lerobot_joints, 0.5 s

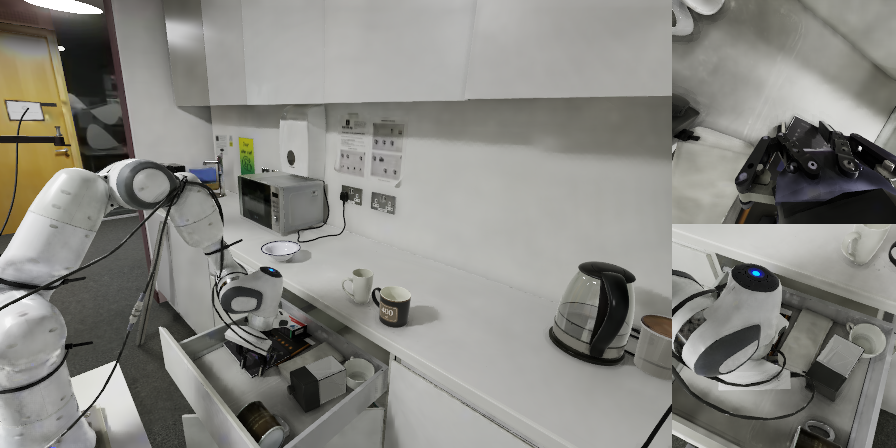R joints 14 34 -11 -128 24 148 -48, 471 20 -183, -21 8 -98, -49 85 18, 60. Camera 83 -775 578, 65 70 -30, 74 -67 2
{"j1.pos": 13.9, "j2.pos": 34.1, "j3.pos": -10.8, "j4.pos": -128.1, "j5.pos": 24.0, "j6.pos": 148.4, "j7.pos": -47.7, "grip.pos": 69}

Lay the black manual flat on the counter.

{"j1.pos": 16.1, "j2.pos": 33.1, "j3.pos": -11.0, "j4.pos": -128.6, "j5.pos": 23.8, "j6.pos": 148.1, "j7.pos": -44.6, "grip.pos": 68}
